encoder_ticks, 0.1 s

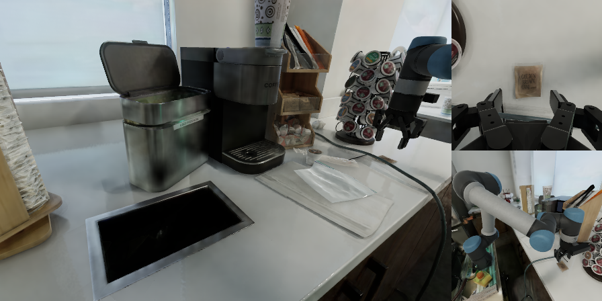R joints -228 -69 96 -118 -90 51, 505 -360 71, 1 -1 -100, -99 16 -1, 62. Camera 271 471 320, 74 -53 -41, -57 -82 4
-547,1265,3141,706,1027,2632,62

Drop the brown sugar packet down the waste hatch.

-550,1273,3150,696,1024,2612,62
